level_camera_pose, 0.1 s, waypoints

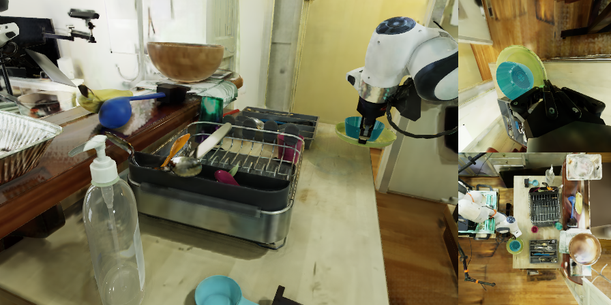R 408 322 787, 18 91 38, -39 42 -82, 5. Camera 407, 2 43 90, 100 -4 0
R602581447518591538461542418005

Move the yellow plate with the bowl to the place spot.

R589580428519591537460542419000
